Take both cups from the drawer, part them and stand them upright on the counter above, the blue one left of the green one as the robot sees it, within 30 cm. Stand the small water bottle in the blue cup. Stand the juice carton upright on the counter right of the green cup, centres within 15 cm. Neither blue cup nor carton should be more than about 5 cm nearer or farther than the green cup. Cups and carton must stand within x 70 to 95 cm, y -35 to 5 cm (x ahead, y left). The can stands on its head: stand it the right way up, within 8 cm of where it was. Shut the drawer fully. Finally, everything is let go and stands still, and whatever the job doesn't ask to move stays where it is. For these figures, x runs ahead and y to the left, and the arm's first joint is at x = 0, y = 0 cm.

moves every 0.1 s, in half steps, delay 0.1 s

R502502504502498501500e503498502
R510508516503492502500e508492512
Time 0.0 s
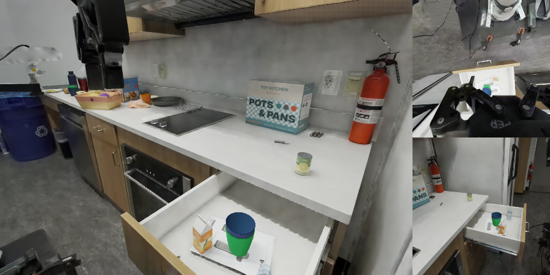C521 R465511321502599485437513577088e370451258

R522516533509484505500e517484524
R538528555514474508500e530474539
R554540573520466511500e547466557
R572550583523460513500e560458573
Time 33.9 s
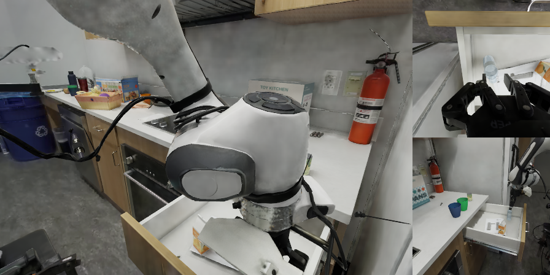C521 R528597321511599513425500566043e441453298

R510508503
R507506501
R504502501
hold
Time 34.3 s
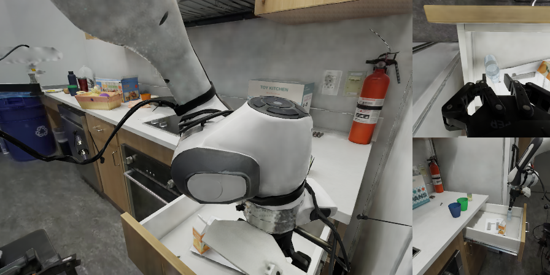C521 R530598321511599513425500566043e442454299

hold
R497496500
R496496499
R496496499
R496496499
R496496499
R496496499
R496496499
R496496499500500500460
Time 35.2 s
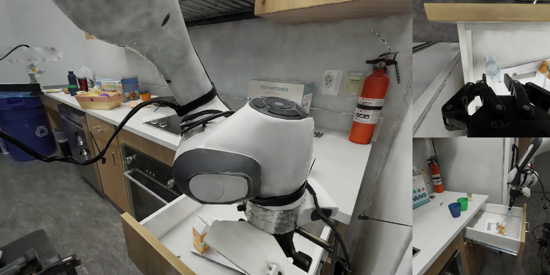C521 R530598321511599513425500566043e443454299

R496496499500500500460
R496496499500500500460
R496498499500500500470
R496498499500500500479
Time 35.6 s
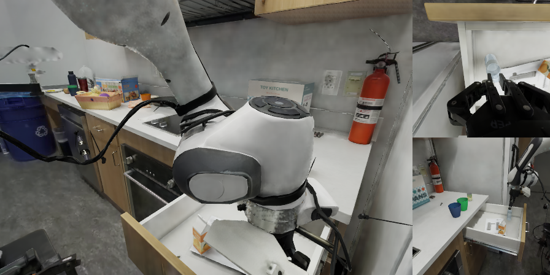C521 R530598321511599513425500566018e442454299

R496498499500500500485
R492458514500500500485
R486420527500500500485
R474388556
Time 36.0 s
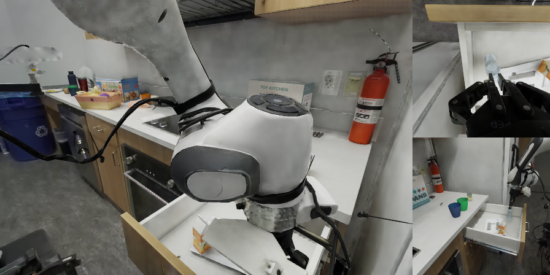C521 R530595322512598513424500565015e439452298

R459372577
R448368591
R443374595
R444380591
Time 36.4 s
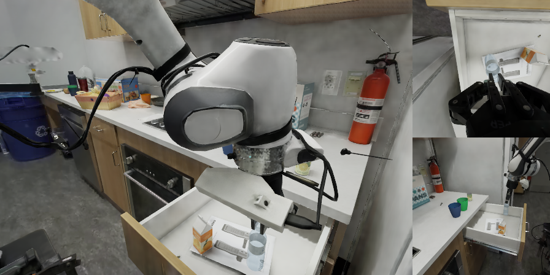C521 R526578334512598515423500564015e429447296

R447384586498504503490
R450386586496506502490
R453384588496506502490
R458382592496504502490
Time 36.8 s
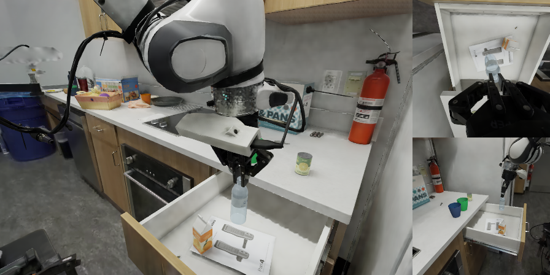C521 R518560348512598515423500564015e416443292

R461382594495504503490
R471398584495504503490
R480416576495504503490
R493436573493506502490
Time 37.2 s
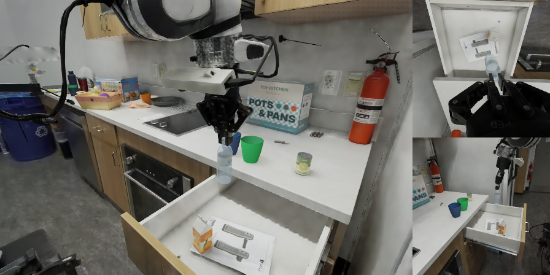C521 R511543362512598516423499564015e409441290

R500450574493506502490
R509462581493506502490
R516472589493504502490
R527486598493504502490
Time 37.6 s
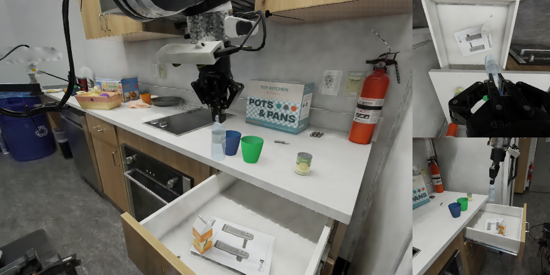C521 R508533373512598516423499564015e409441291

R535496601493504502490
R540506603493506502490
R545512604492506504490
R546514606492506504490
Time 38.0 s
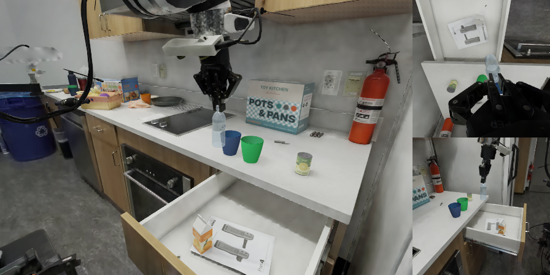C521 R510531386512598516423499564015e414443297

R548514607493504502490
R548514607493504502490
R548514607493504502490
R548514607493506502490
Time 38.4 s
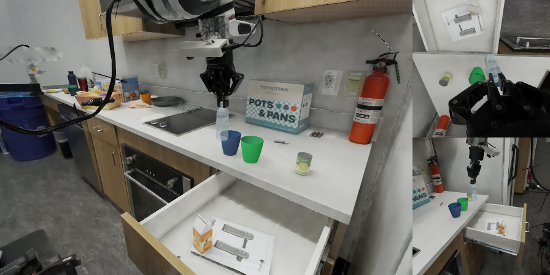C521 R514531400512598516423499564015e422447306

R548514607493506502490
R546516603493506502490
R544516593493506499490
R541516581493506499490
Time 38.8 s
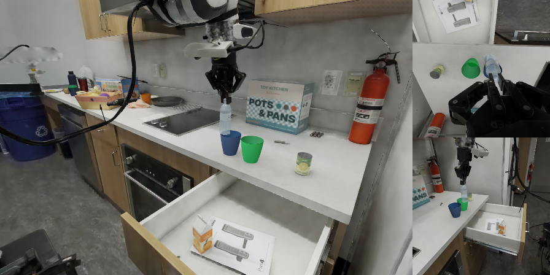C521 R518532413511598516423498564015e430452314

R532514559493506499490
R528514548494506501490
R526512541493506499490
R523512539493506499490
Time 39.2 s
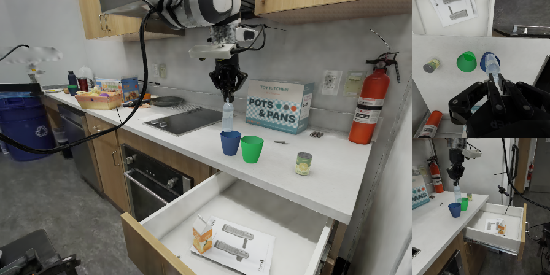C521 R521532422511598516423498564015e435458321

R520512536493504499490
R518512535493504499490
R518514532493506499490
R519514531494506498490
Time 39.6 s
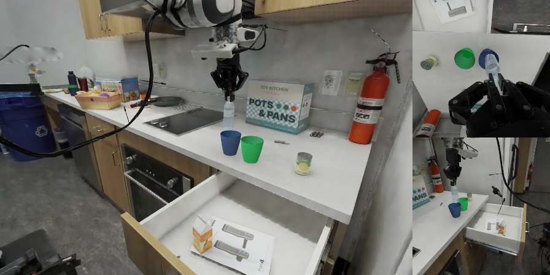C521 R522532425510598516423498564015e437461323

R519514531494506498490
R517514524493506499490
R514514518493506499490
R513514513493506499490
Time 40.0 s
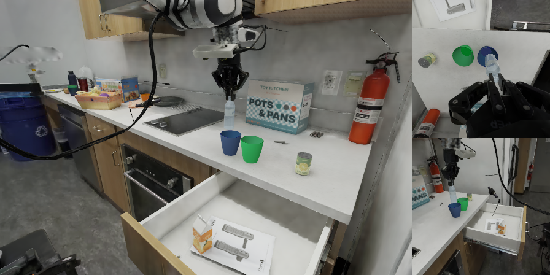C521 R523532428510598516423498564015e438462325

R510514510494506498490
R509514507494506498490
R509514507494506498490
R508512509496504499490
